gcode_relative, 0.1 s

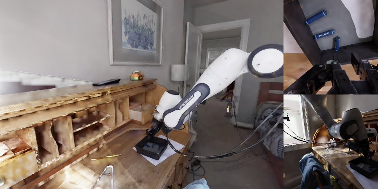R 748 113 86, 43 5 -90, -10 100 1, 28. Camera 165 670 537, 75 -63 -21, -64 -77 -1

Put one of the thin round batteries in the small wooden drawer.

G91 G1 X0.1 Y-0.7 Z0.5 A0.0 B0.0 C0.0 S28.0
